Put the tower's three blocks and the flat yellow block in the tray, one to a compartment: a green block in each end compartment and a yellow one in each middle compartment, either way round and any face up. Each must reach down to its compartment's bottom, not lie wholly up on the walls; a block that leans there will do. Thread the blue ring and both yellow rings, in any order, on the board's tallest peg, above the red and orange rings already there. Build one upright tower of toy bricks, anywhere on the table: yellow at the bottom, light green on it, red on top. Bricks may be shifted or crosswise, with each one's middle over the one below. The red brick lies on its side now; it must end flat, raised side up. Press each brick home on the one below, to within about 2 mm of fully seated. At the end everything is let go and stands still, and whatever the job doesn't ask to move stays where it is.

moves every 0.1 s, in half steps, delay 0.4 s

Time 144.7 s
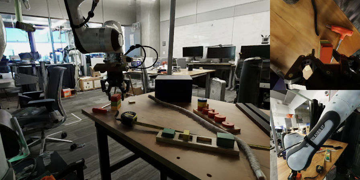C512 R479556439501600501401501516056e462429338

R483502481497500505460
R483500481497502505460
R482498483497502505469
R482496483498502504477
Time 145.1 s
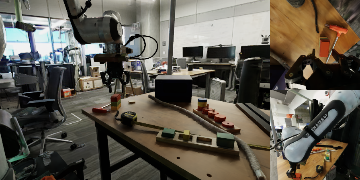C512 R480548440502600501401502516048e460426335

R484502485498502504486
R484508485498502504494
R486514488
R488518492
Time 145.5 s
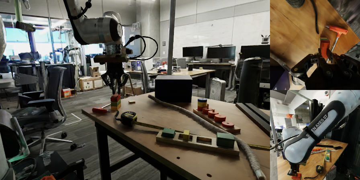C512 R479548439502600501401502516014e460426335

R488524492
R489534491
R488542489
R488552487
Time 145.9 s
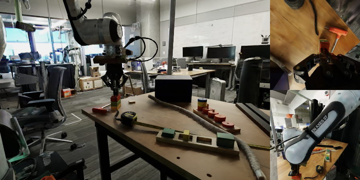C512 R479549438501600500401501516004e460426335

R488548487
R488546487
R489544485
R489544485
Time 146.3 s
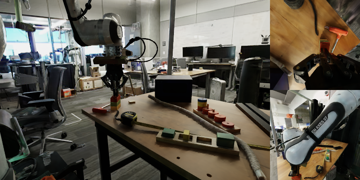C512 R479550438501600500401501516004e460426335

R489544485
R489544485
R489544485
R489544485
R488550484
R487558482
R484564482
R484570482
R484570482
R484570482
R484570482
R484570482
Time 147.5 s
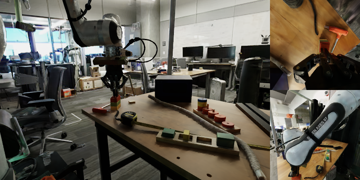C512 R479551438501600501401501516004e460426335

R484570482
R484570482
R484570482
R484570482
R492534491
R501500499
R504480504497508503540
R508462509497514503540
R520460522497540503539
R528464534497564503531
R534474544497582503523
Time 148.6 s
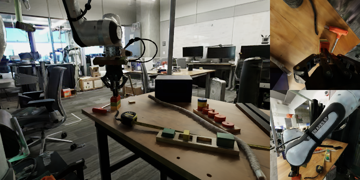C512 R479550439501600501401501516006e460426335

R534486553497588503515
R534494558498592504507
R532498560498594504500
R531500558497594503500
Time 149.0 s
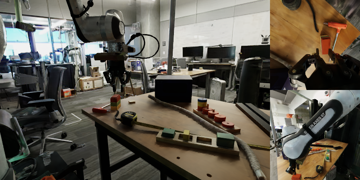C512 R482546441501600501406501533035e461427336

R528502555497594503500
R524506554497586503500
R524512551499578501500
R521536548499554501500
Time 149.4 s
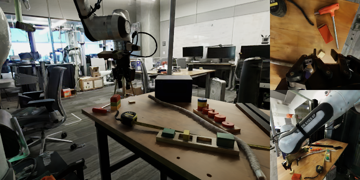C512 R489544448500600501429500570046e462431341

R520556544497534503500
R516570536497518503500
R512574532499512501500
R506550527501510501500
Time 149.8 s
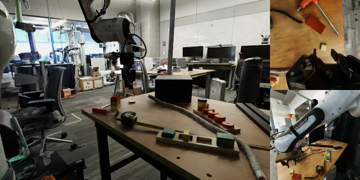C512 R494546455501600501462500592046e463436347

R500524521501508501500
R498502518503508500500
R496490514503508500500
R497490511503508500500
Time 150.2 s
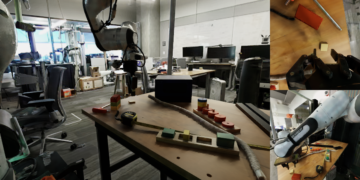C512 R497556458500600499469501595046e466442353

R495492510500506500500
R497494505
R497496503
hold
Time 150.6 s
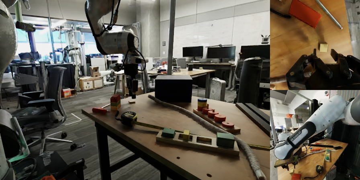C512 R497559460500600499470501595046e466445355

R499502496
R500502494
hold
hold
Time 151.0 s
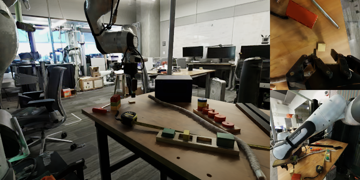C512 R497558461500600500472500596046e466445355

hold
hold
R499512501
R499522501
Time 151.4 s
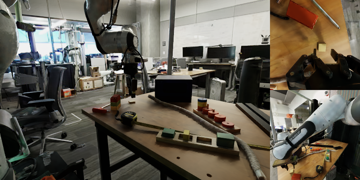C512 R497558461500600499472501596046e466445355

R499530501
R500524503
R503522506
R502518509
R504518510506498497500
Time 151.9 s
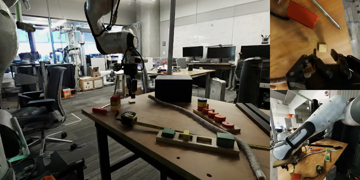C512 R496560460499600498472501596046e466445355

R504520510506498497500
R502522509506498497500
R504518507
R503512506
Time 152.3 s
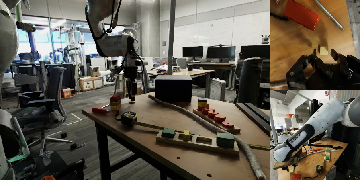C512 R496563460499600497472502596046e466447356

R504506504
R504502504
R504500504
R504500504
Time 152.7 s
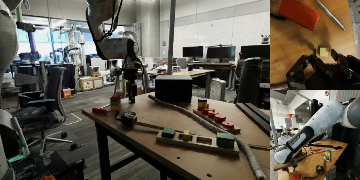C512 R496565460499600498472502596046e466448357

hold
R501502499501498499460
R500504497500498500460
R500502494500498500460
